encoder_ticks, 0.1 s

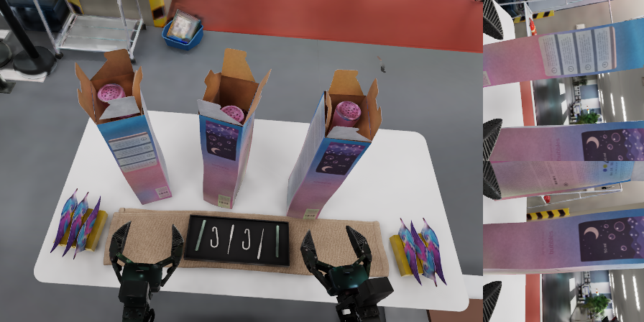R joints 35 -6 -7 -128 -14 4 10, 425 -244 187, 98 15 -10, 14 -99 -9, 95. L joints 32 11 -13 -127 -7 3 15, 430 170 194, 100 -2 -5, -3 -99 -13, 94. Camera 156 2 937, 50 -5 -86, -1 -100 5
2443,1980,1967,596,1890,2098,2163,95,2410,2170,1905,605,1972,2081,2216,94

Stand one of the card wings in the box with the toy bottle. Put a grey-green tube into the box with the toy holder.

2471,1876,1951,574,1940,2110,2140,85,2391,2253,1874,530,1908,2234,2208,84
